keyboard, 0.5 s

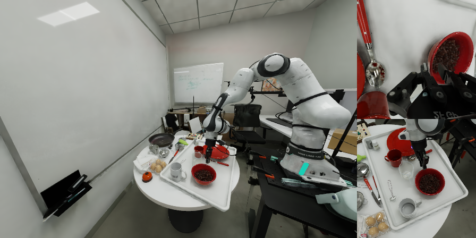R 201 501 633, -20 91 -36, -45 -41 -79, 30. Camera 585, -1 26 97, 100 3 0

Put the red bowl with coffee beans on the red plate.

> a4 f18 s7
